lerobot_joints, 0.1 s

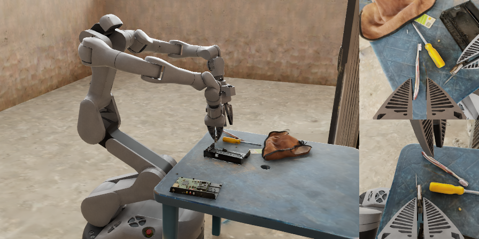R joints 11 -9 -104 -68 50 -35 41, 507 161 40, -4 44 -90, 100 7 -1, 12. L joints 25 68 46 -106 -65 76 -11, 535 304 72, 28 -17 -94, -56 -83 -1, 34. Camera 956 -1671 824, -32 88 -34, 94 34 0
{"right_j1.pos": 11.3, "right_j2.pos": -8.9, "right_j3.pos": -104.4, "right_j4.pos": -67.6, "right_j5.pos": 50.0, "right_j6.pos": -35.0, "right_j7.pos": 41.0, "right_grip.pos": 10, "left_j1.pos": 24.5, "left_j2.pos": 68.0, "left_j3.pos": 46.2, "left_j4.pos": -105.5, "left_j5.pos": -64.6, "left_j6.pos": 75.6, "left_j7.pos": -11.1, "left_grip.pos": 29}

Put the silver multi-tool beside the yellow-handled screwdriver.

{"right_j1.pos": 10.6, "right_j2.pos": -8.2, "right_j3.pos": -104.9, "right_j4.pos": -66.3, "right_j5.pos": 49.3, "right_j6.pos": -34.0, "right_j7.pos": 41.1, "right_grip.pos": 0, "left_j1.pos": 21.1, "left_j2.pos": 67.2, "left_j3.pos": 50.1, "left_j4.pos": -103.8, "left_j5.pos": -59.6, "left_j6.pos": 74.7, "left_j7.pos": -16.8, "left_grip.pos": 29}
